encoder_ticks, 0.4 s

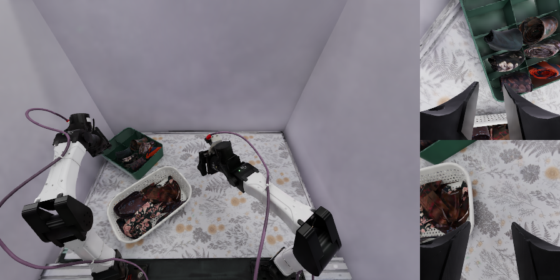R joints 34 90 73 -13 -6 13, 370 -22 215, 66 56 -50, 53 -82 -23, 53. L joints 15 105 108 -52 -8 -24, 446 435 237, 59 30 -75, 61 -77 18, 32. Camera -59 -36 854, 67 -2 -74, -2 -100 0
2439,3075,2875,1902,1984,2191,53,2216,3244,3273,1456,1959,1776,32

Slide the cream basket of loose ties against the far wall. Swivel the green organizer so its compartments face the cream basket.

2464,3176,2911,1977,1945,2220,52,2239,3356,3348,1472,1894,1710,32
